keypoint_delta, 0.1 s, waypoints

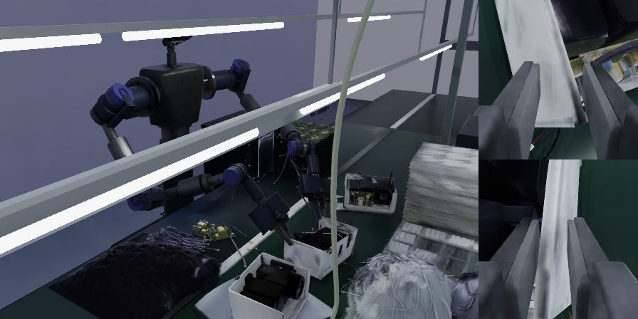R 185 786 1311, 60 73 -32, -61 16 -78, 14. L 327 787 1491, 7 68 -73, -84 -36 -41, 21. Camera 897, 0 34 94, 100 0 0

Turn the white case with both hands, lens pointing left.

R500494500498501496504500504 L502498503504501502494496496
